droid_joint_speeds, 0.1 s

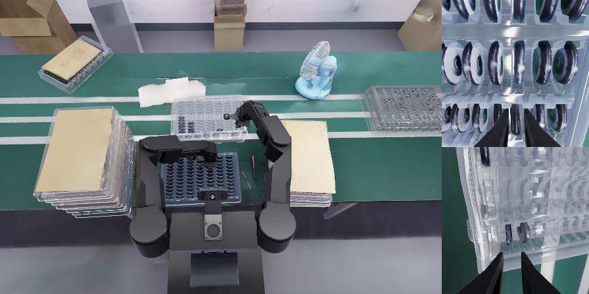R joints -76 12 86 -28 -23 61 23, 638 -155 127, 23 14 -96, 97 1 23, 18. L joints 72 -11 -113 72 -111 18 64, 428 21 42, 0 9 -100, 100 2 0, 15. Camera -145 -7 1360, 46 -3 -89, -4 -100 1

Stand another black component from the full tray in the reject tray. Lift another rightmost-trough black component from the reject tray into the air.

[0.00, 0.00, 0.00, 0.00, 0.00, 0.00, 0.00, 0.82, 0.12, -0.04, 0.02, 0.15, 0.10, -0.03, 0.10, 0.86]
